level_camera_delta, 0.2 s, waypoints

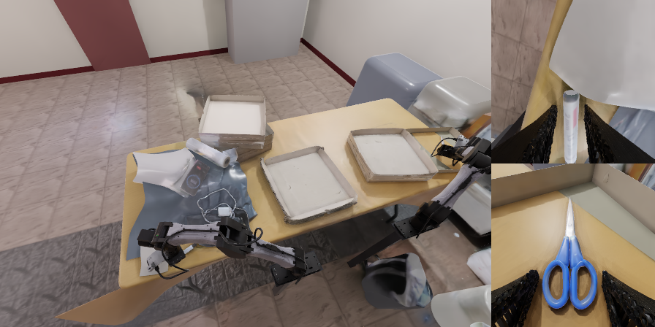R 1220 934 837, 33 62 71, 91 0 -42, 76. L -300 933 231, -9 99 -8, -61 1 79, 34. Camera 950, 0 78 62, 100 0 0

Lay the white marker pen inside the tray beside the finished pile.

R497488494499499501501 L500500500500500500466
